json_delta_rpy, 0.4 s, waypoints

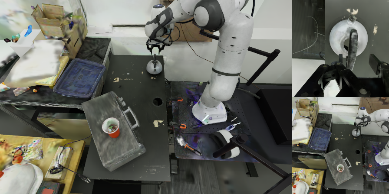R 322 -440 184, 0 -1 -100, 100 5 0, 55. Camera 369 496 950, 2 -56 -83, -100 -3 0

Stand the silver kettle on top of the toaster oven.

{"arm": {"position": {"x": -1.2, "y": 4.1, "z": -57.4}, "rotation": {"roll": 0.6, "pitch": -0.2, "yaw": -1.4}}}
